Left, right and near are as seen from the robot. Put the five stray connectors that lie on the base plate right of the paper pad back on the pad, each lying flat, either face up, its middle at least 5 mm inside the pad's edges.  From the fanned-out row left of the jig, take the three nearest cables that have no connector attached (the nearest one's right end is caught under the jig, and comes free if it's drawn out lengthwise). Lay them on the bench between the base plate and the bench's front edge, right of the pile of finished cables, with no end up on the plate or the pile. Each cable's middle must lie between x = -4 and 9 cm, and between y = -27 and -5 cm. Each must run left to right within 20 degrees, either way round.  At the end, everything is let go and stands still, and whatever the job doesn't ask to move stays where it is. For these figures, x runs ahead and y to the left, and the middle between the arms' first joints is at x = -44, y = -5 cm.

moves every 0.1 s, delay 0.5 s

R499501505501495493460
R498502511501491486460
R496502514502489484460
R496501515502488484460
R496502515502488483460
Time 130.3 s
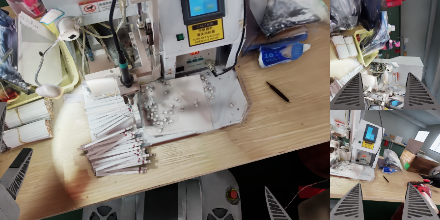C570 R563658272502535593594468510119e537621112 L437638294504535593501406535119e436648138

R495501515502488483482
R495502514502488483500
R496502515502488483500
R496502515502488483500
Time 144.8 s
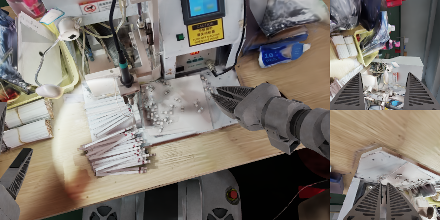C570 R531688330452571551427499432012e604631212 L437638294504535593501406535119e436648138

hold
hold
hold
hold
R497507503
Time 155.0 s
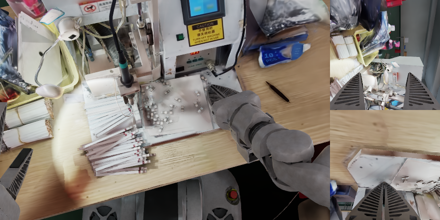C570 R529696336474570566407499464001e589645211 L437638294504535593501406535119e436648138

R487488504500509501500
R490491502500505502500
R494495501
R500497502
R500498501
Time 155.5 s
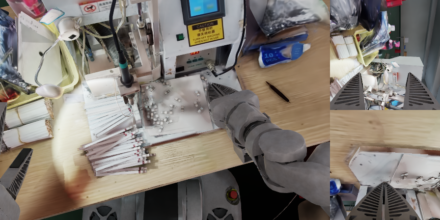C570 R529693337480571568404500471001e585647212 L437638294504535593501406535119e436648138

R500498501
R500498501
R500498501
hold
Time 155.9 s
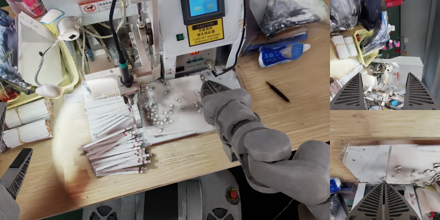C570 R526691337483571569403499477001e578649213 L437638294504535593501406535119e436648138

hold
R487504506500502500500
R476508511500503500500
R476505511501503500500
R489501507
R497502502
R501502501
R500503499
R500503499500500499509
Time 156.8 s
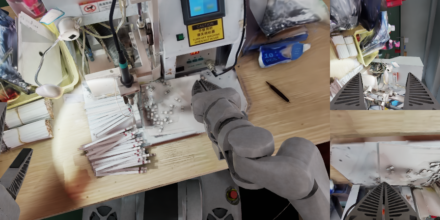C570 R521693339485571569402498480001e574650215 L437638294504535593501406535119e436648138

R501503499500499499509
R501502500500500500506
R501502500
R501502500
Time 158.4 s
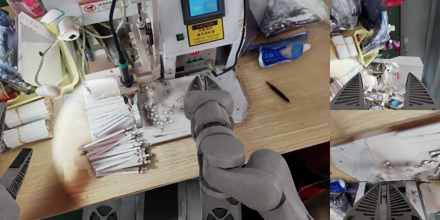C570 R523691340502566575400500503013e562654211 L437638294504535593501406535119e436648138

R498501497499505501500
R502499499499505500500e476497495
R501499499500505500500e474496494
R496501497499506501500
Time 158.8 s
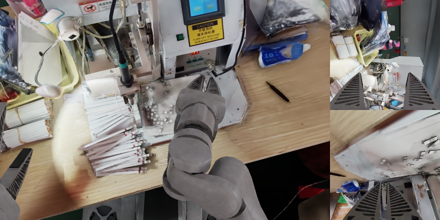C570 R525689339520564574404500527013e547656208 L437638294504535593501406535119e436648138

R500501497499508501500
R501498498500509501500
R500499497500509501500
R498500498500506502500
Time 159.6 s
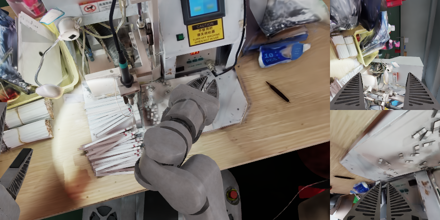C570 R527688337535564568411500545013e528652206 L437638294504535593501406535119e436648138

hold
hold
R501507501
R502512502
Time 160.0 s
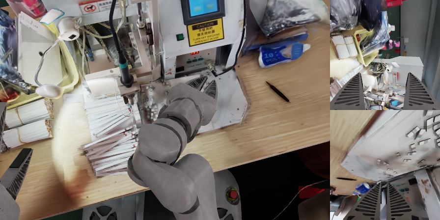C570 R527688337536565567413498549013e523650205 L437638294504535593501406535119e436648138

R503510501
R503508501e493497497
R502507502e491497497
R497509500
R499507501
R502505502
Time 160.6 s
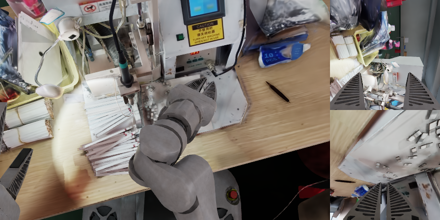C570 R527690337536565567413498548013e523651205 L437638294504535593501406535119e436648138

R502504502
R502503501
R501503501
R501503500e495498498
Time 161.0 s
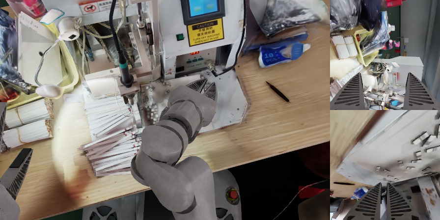C570 R527693338536565567412498548013e522650204 L437638294504535593501406535119e436648138

Re494498498
R497502498
R498501499
hold
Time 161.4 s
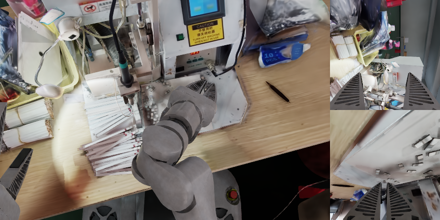C570 R527695338536565567413498548013e522650204 L437638294504535593501406535119e436648138

hold
hold
R499501500499499500492
R499501499499499500492
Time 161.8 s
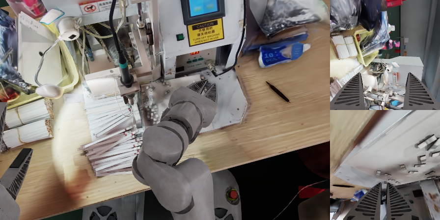C570 R528696338536565567413498549013e521650203 L437638294504535593501406535119e436648138

R497500500
hold
R499497500
R498494500
R496491500500496500500
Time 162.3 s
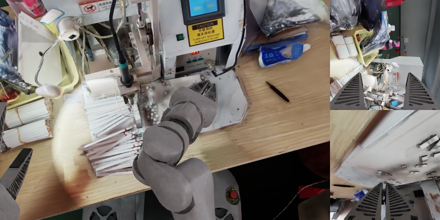C570 R528696338536565567413499549005e521650203 L437638294504535593501406535119e436648138

R493489501501493500500
R493489501501491500500
R491490500500490500500
R496494500500494499500
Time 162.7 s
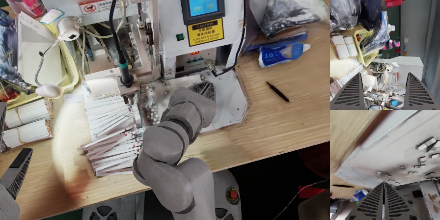C570 R528695338536565567412499548001e521650203 L437638294504535593501406535119e436648138

R500498500
hold
hold
hold
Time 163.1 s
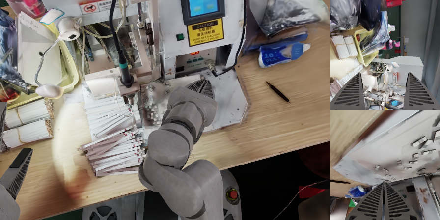C570 R525691338528565570408499539001e523651202 L437638294504535593501406535119e436648138

hold
hold
hold
R485503500500497501500
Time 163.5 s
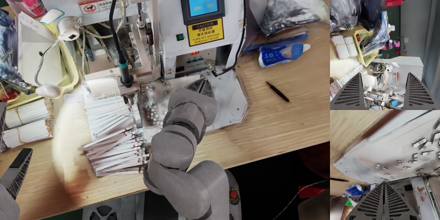C570 R524691338527565571407499536001e524652202 L437638294504535593501406535119e436648138

R470507500500494501500
R469510499500494500500
R485507500
R499504501
R503502501
R502501500
R502501500500501500510
R502501500500501500510
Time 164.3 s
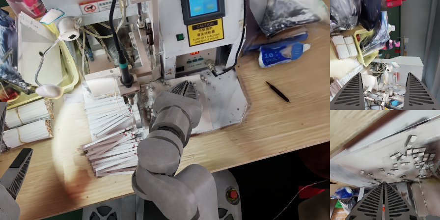C570 R514693338521566573404498529001e524652201 L437638294504535593501406535119e436648138

R502501500500501500506
R502501500
R502501500
hold
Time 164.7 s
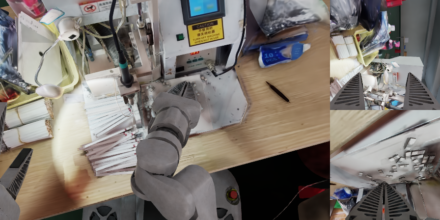C570 R514694338521565573404499528003e524652201 L437638294504535593501406535119e436648138

R501497500
R501494500
R509490504501502499490
R515488507502503499490
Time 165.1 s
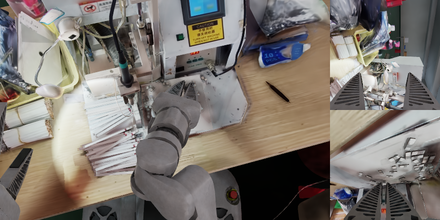C570 R514694338521565573404498529010e524652201 L437638294504535593501406535119e436648138

R516487508502503500500
R510491506
R508492505501502499500
R509492505
R509493505501502500500
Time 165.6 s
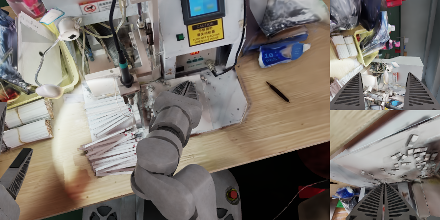C570 R516693338523565573405499531000e523652201 L437638294504535593501406535119e436648138

R507494505
R506494504
R505493504501501500500
R504494504e495497502
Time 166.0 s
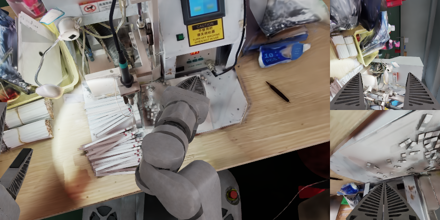C570 R520690340525564573406499534000e524652202 L437638294504535593501406535119e436648138

R505495504501502500500
R502496502
R501498502
R501498501
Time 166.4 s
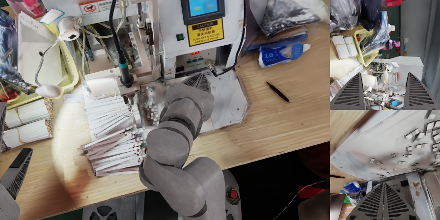C570 R522688341526563573406499535000e524651203 L437638294504535593501406535119e436648138

R501498501
R501498501
R501498501
R501498501
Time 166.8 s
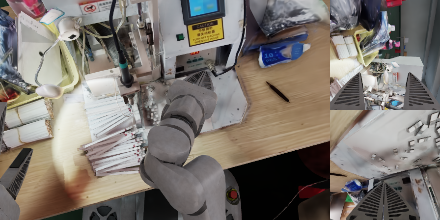C570 R524687342528563573407499537000e523651204 L437638294504535593501406535119e436648138

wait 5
R500509500
R499516499500501500500
R499515498
R499512502499501499500
R501510505
R501507507
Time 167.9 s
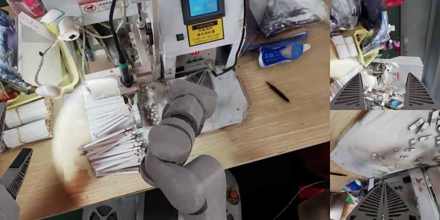C570 R524687342528563573407498537000e523651204 L437638294504535593501406535119e436648138

R502505507501501501500
R503505506
R501504504
R501503503
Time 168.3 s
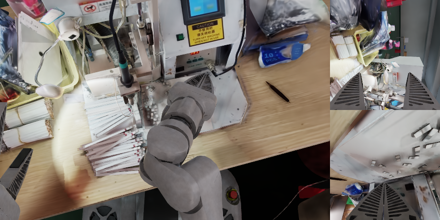C570 R525692342530563572408499539000e523651204 L437638294504535593501406535119e436648138

R502503504
R502504503
R501504501
R500503500
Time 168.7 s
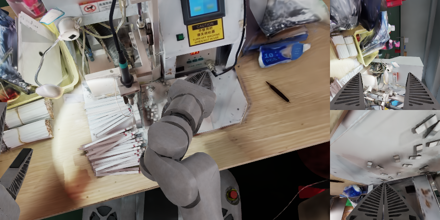C570 R525694345530563572408498540000e523650205 L437638294504535593501406535119e436648138

R500503499
R500503499
R499502499e505502502
R499502499e505502502
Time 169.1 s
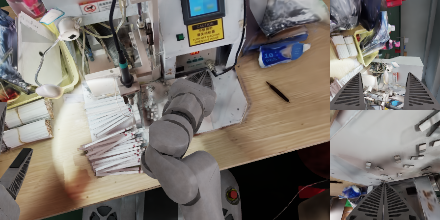C570 R526695346530563572408498540000e523650206 L437638294504535593501406535119e436648138

hold
hold
hold
hold
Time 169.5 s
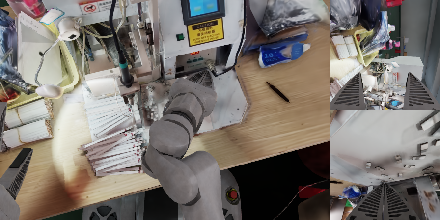C570 R526695346530563572408498540000e524650206 L437638294504535593501406535119e436648138

hold
R499501500
hold
hold
hold
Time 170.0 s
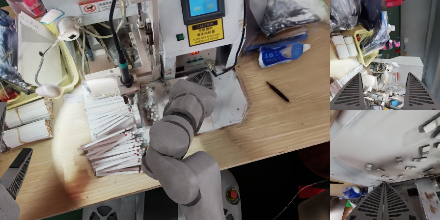C570 R526695345530562572408498540000e525651206 L437638294504535593501406535119e436648138

hold
R502501498
R504501495
R507501493
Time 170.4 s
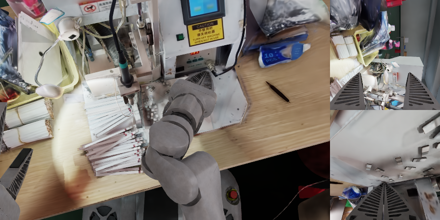C570 R526696346530562572408498540000e525651206 L437638294504535593501406535119e436648138

R507502493
R508502493
R508501492
R507502495
R505502497
R503499497
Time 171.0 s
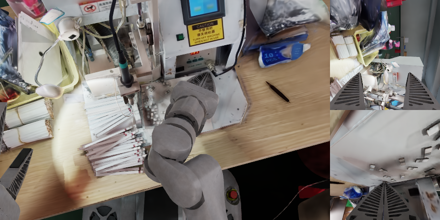C570 R527695344530562572408498539000e526652205 L437638294504535593501406535119e436648138

R502495496
R499493492499503500525
R497492488498506500525
R494491487497507501516
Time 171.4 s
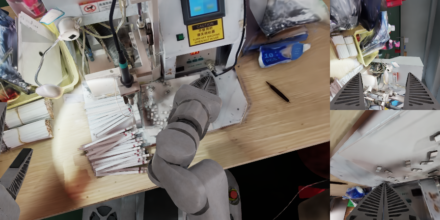C570 R528695342530562572408498539000e527653203 L437638294504535593501406535119e436648138

R493491488497507501500
R496493494499504501500
R500497499
R503498500
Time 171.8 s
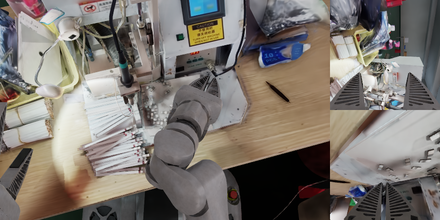C570 R529693340532563571409499542015e525652203 L437638294504535593501406535119e436648138

R503498500
R503498500
R503499500
R503500500
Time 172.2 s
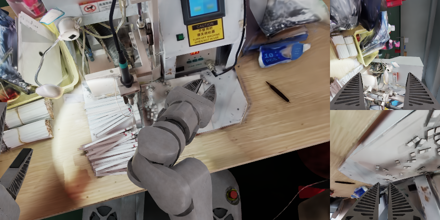C570 R526691336535566567412499548023e519649203 L437638294504535593501406535119e436648138

R502500500
hold
hold
hold
R500503506500499500477
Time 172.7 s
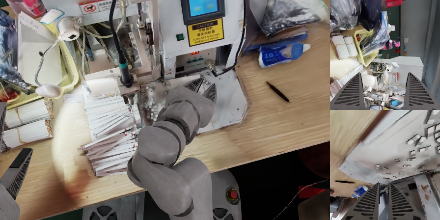C570 R526690337536565567412499548023e519649203 L437638294504535593501406535119e436648138

R500505512500498500477
R500503511500499499494
R500503510500499499500
R500503509
R501503508
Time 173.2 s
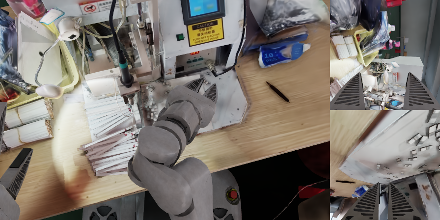C570 R526691337536565567412499548014e519649203 L437638294504535593501406535119e436648138

R501502507501499500500
R501502507
R501502505
R501502503
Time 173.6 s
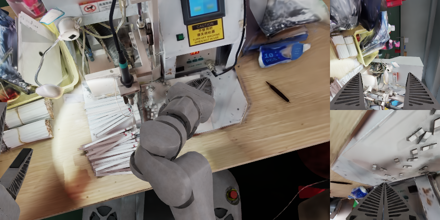C570 R526693340535566567412499547000e520649205 L437638294504535593501406535119e436648138

R501502502
R501502501
R500502501
R500502501
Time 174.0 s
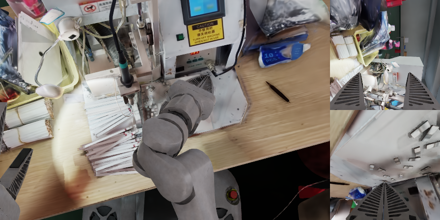C570 R526694342534565568411499546000e521649207 L437638294504535593501406535119e436648138

hold
hold
hold
hold
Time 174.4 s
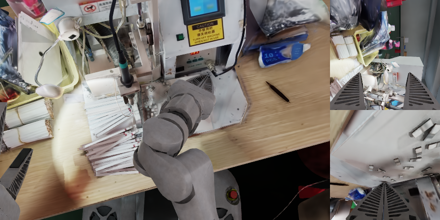C570 R527695343534565568411499546000e521649207 L437638294504535593501406535119e436648138

R502501499
R504501498
R505501498
R506502498
R503502499
R500502499
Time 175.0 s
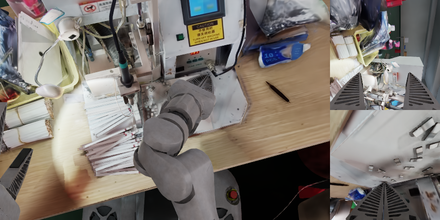C570 R527695343534565568411499546000e521649207 L437638294504535593501406535119e436648138

R499499499
R499496499
R496494494499500501525
R494494491499501501525
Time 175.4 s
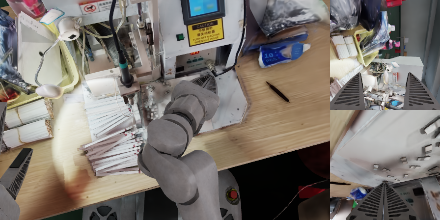C570 R529695342535564568411499546000e522650206 L437638294504535593501406535119e436648138

R493495491500501501517
R494496492
R495497494
R496498495
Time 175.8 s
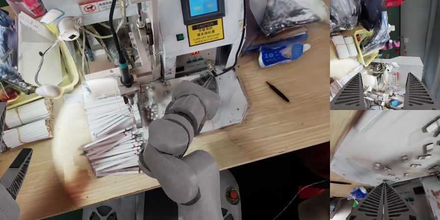C570 R529694342535565568411499546004e522650206 L437638294504535593501406535119e436648138

R496497495499501499500
R496497494e492496497
R494497495
R495498497
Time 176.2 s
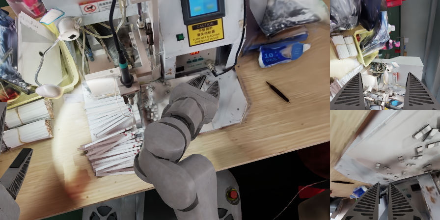C570 R528692339535565567412498547023e520649204 L437638294504535593501406535119e436648138

R498499499
hold
hold
hold
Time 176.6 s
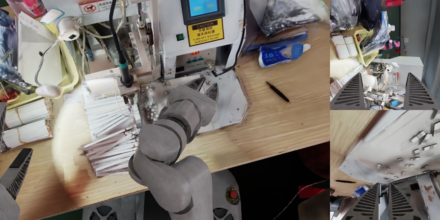C570 R527691337537565566413499549023e519649203 L437638294504535593501406535119e436648138

R501504505
R502507509
R503505509
R505503509
R505503509
R505502508
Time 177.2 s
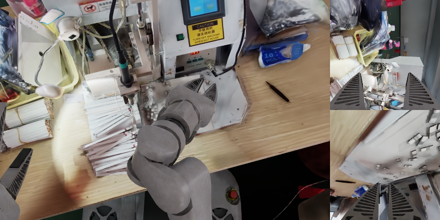C570 R526691337536565566412499548023e518649203 L437638294504535593501406535119e436648138

R504501507
R504501506
R503502506
R503503505
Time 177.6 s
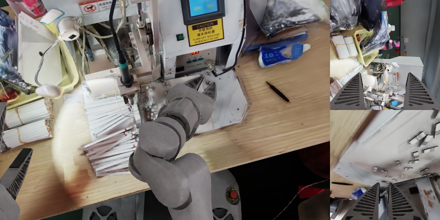C570 R526694339536566566412500548023e519648205 L437638294504535593501406535119e436648138

R502503503
R502503502
R501503501
R500503500
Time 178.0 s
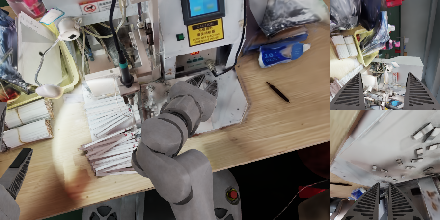C570 R527695341536566566412500548023e519648206 L437638294504535593501406535119e436648138

R500502500
R500502501
R500502501
R500502500
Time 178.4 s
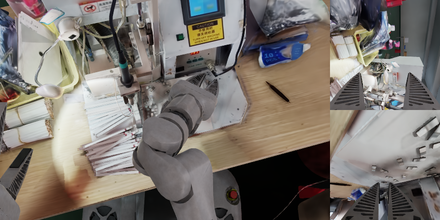C570 R528695342536565567412500548023e520648207 L437638294504535593501406535119e436648138

hold
hold
R500501500500500501486
R500501500500500501486
R500501500500500501494
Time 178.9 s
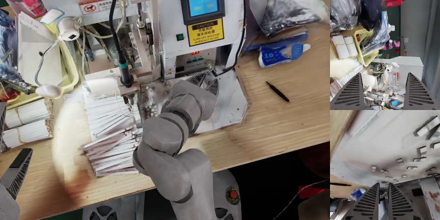C570 R528695342536565567412499548023e520648207 L437638294504535593501406535119e436648138

hold
R500498498
R499494497
R497491496500496500500
R494490497500492500500
